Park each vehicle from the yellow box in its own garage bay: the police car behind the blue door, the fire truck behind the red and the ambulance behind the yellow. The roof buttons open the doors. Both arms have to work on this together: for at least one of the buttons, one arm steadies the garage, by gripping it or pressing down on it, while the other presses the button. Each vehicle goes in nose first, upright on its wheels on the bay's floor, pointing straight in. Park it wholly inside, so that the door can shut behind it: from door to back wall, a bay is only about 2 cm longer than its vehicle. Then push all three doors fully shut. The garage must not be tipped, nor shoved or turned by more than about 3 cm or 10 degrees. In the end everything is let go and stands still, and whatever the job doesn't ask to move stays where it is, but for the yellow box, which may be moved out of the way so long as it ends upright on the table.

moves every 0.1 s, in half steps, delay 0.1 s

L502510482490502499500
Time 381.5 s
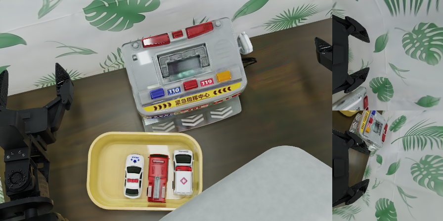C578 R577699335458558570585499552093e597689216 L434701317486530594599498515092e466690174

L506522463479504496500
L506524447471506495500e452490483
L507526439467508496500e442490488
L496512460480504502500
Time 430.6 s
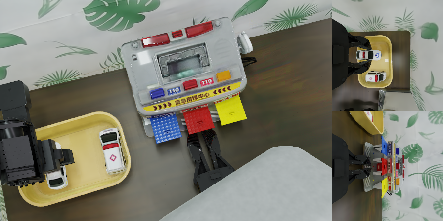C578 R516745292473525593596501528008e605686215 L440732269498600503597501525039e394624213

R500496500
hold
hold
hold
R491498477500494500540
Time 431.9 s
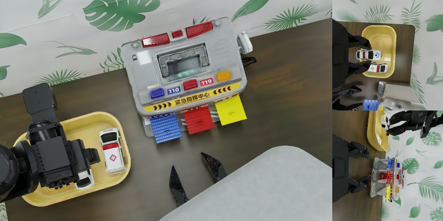C578 R509743272457525587590501544065e609683211 L454732269497600504594502534039e396628220

R492504469500494498500e500494482 L559498491500494498490e513526527
R491504473500496498500 L566498495500490498490e518532536
R487504471498494500500 L586498492500492496490
R489504477 L560500493498494498490
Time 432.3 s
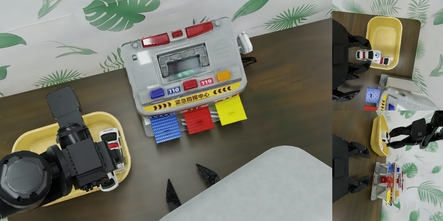C578 R507742265453524585588500548065e609682208 L466732268497600504592501540039e399632226

R484502484 L559500491498494498490
R479504488500498498500 L568500494500490500490
R475506489 L583498491500492498490
R485504494e489508505 L553498492e528520537
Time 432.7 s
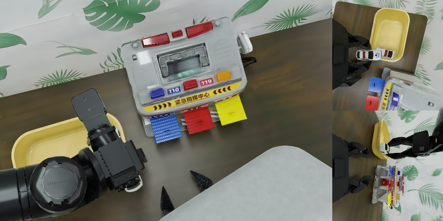C578 R504743262452525584587501550065e607683207 L478732267496600503589502546039e405637235

R492502499 L528498497
R496504502 L538506502500496500490
R500504502 L563514501500492500490
L558512500e548512555
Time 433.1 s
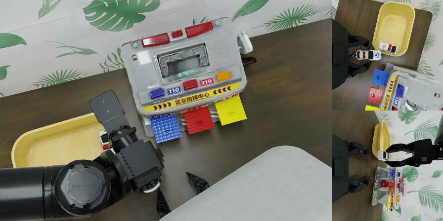C578 R502743261452525584587501550065e606683208 L487732267497600503587501549039e410641242

L539522504e539500546
L523530511
L519534510
L517524504
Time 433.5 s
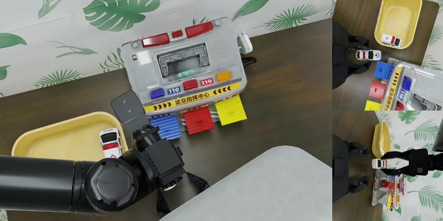C578 R502743261452525584587501550065e606683208 L494736268497600503587501550039e417643249

L508522503e516496516
L504520502e514492517
L500518502
L500516500
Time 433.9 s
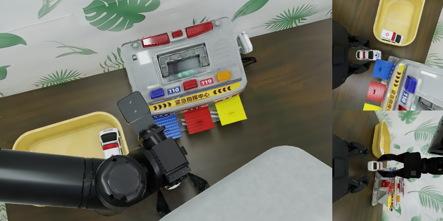C578 R502743261452525584587500550065e606683208 L496741269497600503587501550039e421644252

L502514500
L502514500
L502514500
L502512500
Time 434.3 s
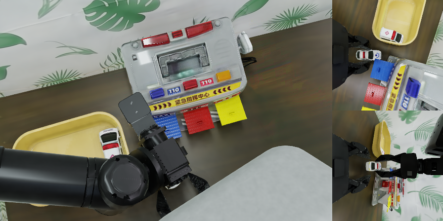C578 R502743261452525584587500550065e606683208 L496744269497600503586501550039e422645253

L502508500
Re501504510 L502504500
Re501504510
Le503492508
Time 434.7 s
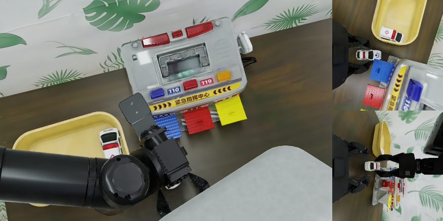C578 R502743262452525584587500550065e606684208 L496745269497600503586501550039e422646253

Le503492508
hold
hold
hold
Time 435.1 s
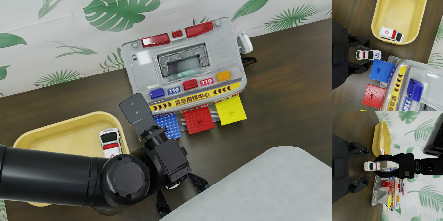C578 R502743262452525584587500550065e606684209 L496745269497600503587501550039e423645254

R500500500500500500462
R500500500500500500462
R500500500500500500469
R500500502500500500486
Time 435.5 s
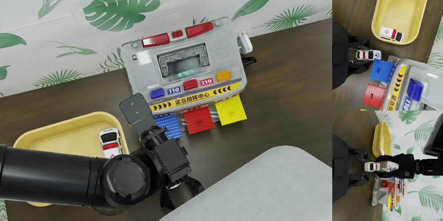C578 R502743261451525584586500550040e606684209 L497745269497600503587501550039e423645254

R500500502500500500489
R500500502500500500489
R500500502500500500489
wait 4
L500500498500500500517
L500500498500500500517
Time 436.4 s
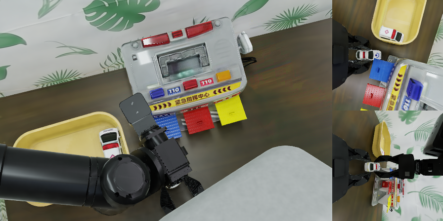C578 R502743261451525584586500550039e606684209 L497745269497600503587501550040e423645254

L500500498500500500514
L500500504500500500506
L500500504
L501500506
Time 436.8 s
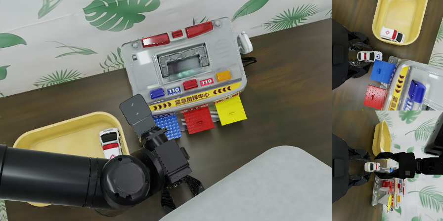C578 R502743262452526584587500550039e606684209 L496745268497600502587502550054e423645254

L502498504
hold
L500472502
L498444500
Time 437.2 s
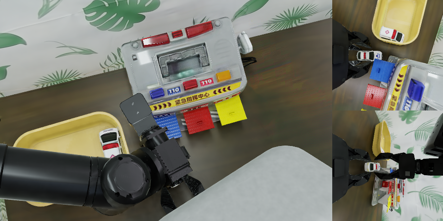C578 R502743262451525584586500550039e606684209 L497744269497600502587502550055e422644254

L488436503
L480442502502504498500
R502502514500510500490 L456458501502510500500
R503504530500520500490 L438468501500512500500
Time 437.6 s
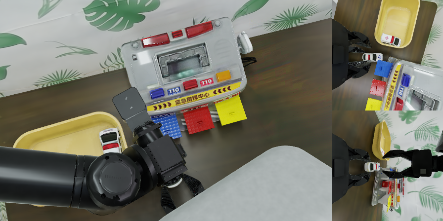C578 R502743262452525584587500549039e605684209 L493733269497600503588501548055e417638251

R503504542500526500490 L424480504500512500500
R503504548500526500490 L425484510500514500500
R501504542500522500490 L435488509500512500500
R497506547500514500490 L436496525502510502500
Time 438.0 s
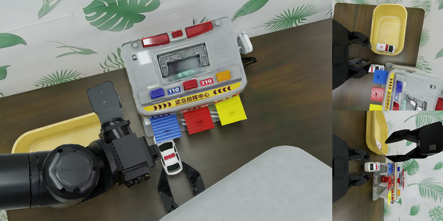C578 R502743269467525591594501534039e598686208 L481729269498600503593501538055e407629243

R492506553500508500490e479516530 L434506536500512502500
R491504549e486516536 L444508536500508502500
R484500554 L455516531500504502500
R484504558 L468524524500506500500
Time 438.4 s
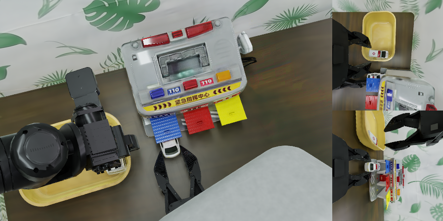C578 R501744279472525593596501529039e593689211 L470730275498600503595501530055e404625238

R490498551 L474522517
R491498543 L487528510
R490504537 L496534502
R492502537e490510535 L498536498
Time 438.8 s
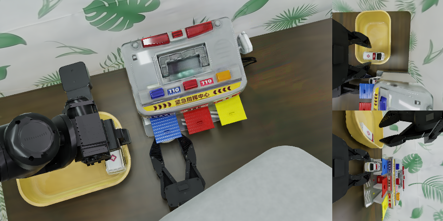C578 R498744288472525593596501529039e592690216 L466735279498600504596501528055e404625238

R495504527e494508535 L498526498
R494504519 L500520500e502520500
R496506515 L502518500e502518500
R497506512 L504516500
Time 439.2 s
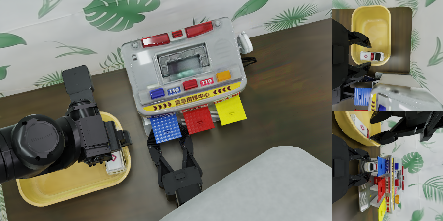C578 R497744293472525593596501529039e591691221 L466740279498600503596501528055e405628239

R496504515 L502514502
R498506514e495504527 L502514500
R498504514e495504531 L502514500
R495502513 L502514500
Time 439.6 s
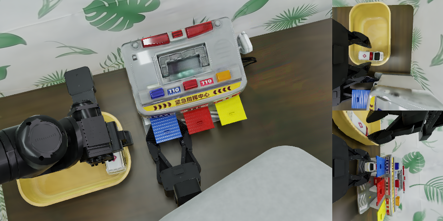C578 R496745295472525593596501528039e590692223 L466742279498600503596501528055e406630240

R499502506 L502508500
R500504502 L500504498
hold
hold
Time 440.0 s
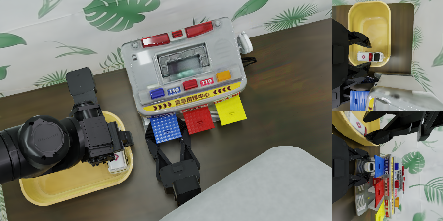C578 R496745296472525593596501529039e590692225 L467744279498600503596501528055e406631241

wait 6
R502502500500502498516 L504508504500504500500
R502500500500502498516 L507516507500508500500
R505500487500500500513 L504522504
R508498477502500500506 L500522500
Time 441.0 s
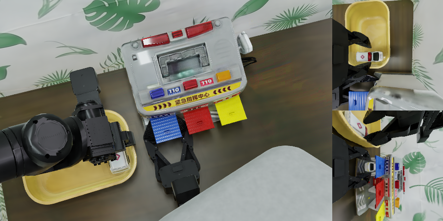C578 R496745296472525593596500528050e590692225 L467746280498600504597501526055e407631242

R509502471 L498518498
R506504477e505500506 L498512500
R506504481e505500509 L500506502
R505500487
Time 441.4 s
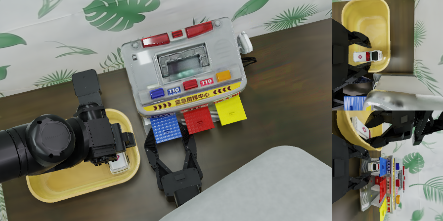C578 R497745292473525593596500528053e591692224 L467749279498600503597501525055e408633243

R505500487
R505500487
R504502483
R506502483
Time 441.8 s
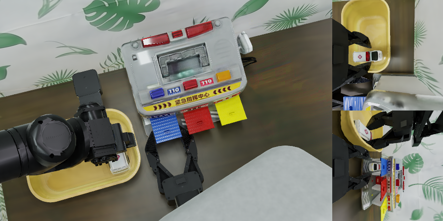C578 R498745290472524593596500529053e591692225 L467749279498600503597501525055e408633243

R507502487
R505502493e503500510
R504500496e501500510
R498498500
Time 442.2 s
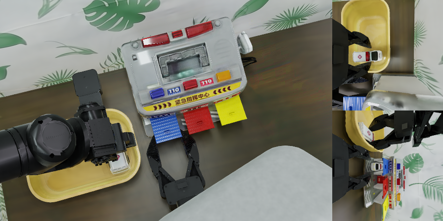C578 R499746288473525593596500528053e592692225 L467749279498600503597501525055e408633243

hold
hold
hold
R502500500500500500460 L500498500500500500475
R500500500500500500460 L500498500500500500475
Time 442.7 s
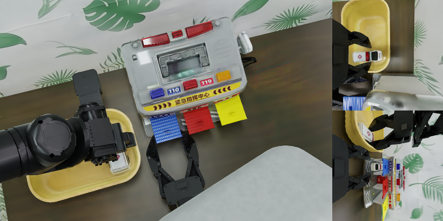C578 R498745288472525593596500528049e592692225 L467749279498600503597501525052e408633243

R500500500500500500464 L500500500500500500481
R500500500500500500482 L498500498500500500487
R500500500500500500492 L498500498500500500487
L500500500500500500487
